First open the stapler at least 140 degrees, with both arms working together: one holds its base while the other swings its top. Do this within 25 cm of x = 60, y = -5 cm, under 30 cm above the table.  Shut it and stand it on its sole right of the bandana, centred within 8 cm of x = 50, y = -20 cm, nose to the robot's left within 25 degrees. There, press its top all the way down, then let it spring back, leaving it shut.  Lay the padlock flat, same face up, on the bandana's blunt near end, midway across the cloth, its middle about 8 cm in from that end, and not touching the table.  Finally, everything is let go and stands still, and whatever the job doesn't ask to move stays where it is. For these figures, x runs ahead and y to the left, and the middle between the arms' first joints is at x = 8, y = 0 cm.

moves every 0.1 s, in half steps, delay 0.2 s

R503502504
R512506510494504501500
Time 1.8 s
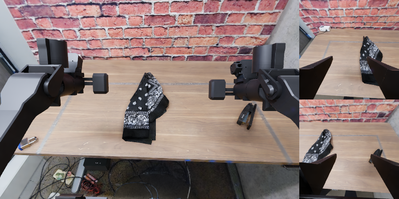C546 R567593354503567574600498497086 L442586357502561579600500498085

R526510520486506503500
R540516529481508506500
R554526537475512509500
R565534543472514511500
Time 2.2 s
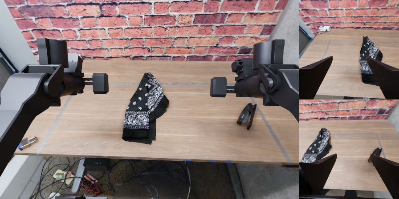C546 R571595357504571570600500494086 L442586357502561579600500498085

R577542542468516514500
R587552539469518518500
R596560533469520520500
R601568526468520524500
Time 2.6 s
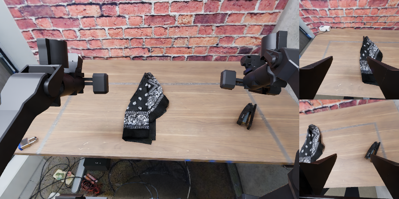C546 R584602365504584554598506483086 L442586357502562579600500498085

R602570513470520526500
R600574504473522528500
R593574497475522527500
R583570488479520526500
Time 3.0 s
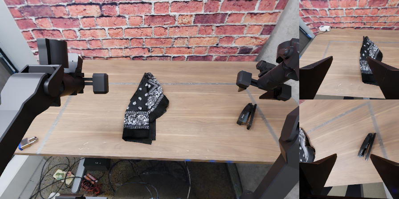C546 R605617369495594534593517467086 L442586357502562579600500498085

R572564482482516524500
R558554483487514519500
R540540486490510514500
R525522491495508507500
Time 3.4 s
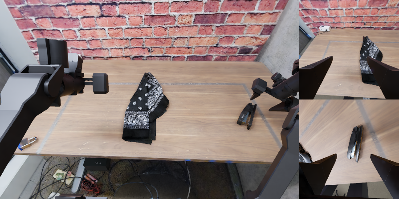C546 R621631366482596522583527451086 L442586357502562579600500498085

R509508496
hold
hold
hold
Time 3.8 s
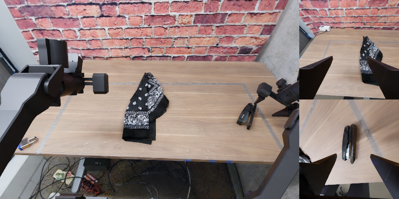C546 R625635365479596520580529447086 L442586357502562579600500498085

hold
R496512503500500500494
R496524503500500500494
R495528505500500500488
R495528505500500500488
R494528503500500500488
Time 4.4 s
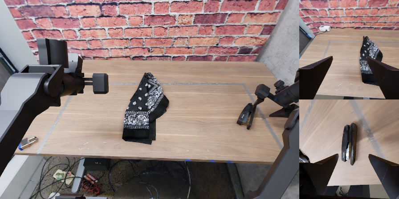C546 R624638365478596520580529447075 L442586357502562579600500498085

R496524503500500500488
R495524505500500500494
R495528505500500500488
R491528508500500500488
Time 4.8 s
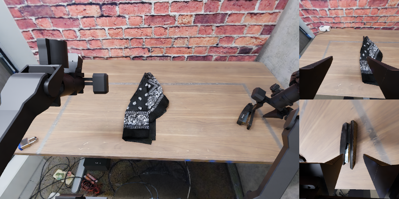C546 R623643366478596520580529447053 L442586357502562579600500498085

R493528507500500500488
R493528507500500500496
R493530505500500500488
R495522505500500500505
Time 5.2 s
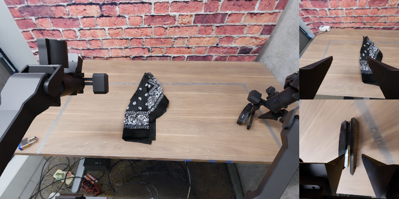C546 R622648367479596520580529447033 L442586357502562579600500498085

R498510502500500500488
R500502500500500500494
R500502500500500500489
R500502500498500500494
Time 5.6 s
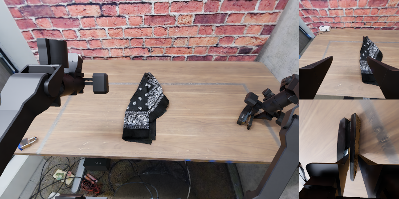C546 R621652368479596520580529447020 L442586357502562579600500498085

R500500500498500500491
R500500498500500500493
R500502500500500500495
R502502498500500500494
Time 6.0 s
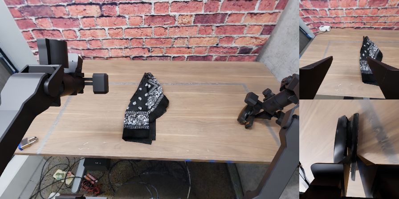C546 R621652368478596520580529447011 L442586357502562579600500498085

R500500500500500500495
R500500500500500500495
R507472493500500500504
R514444485
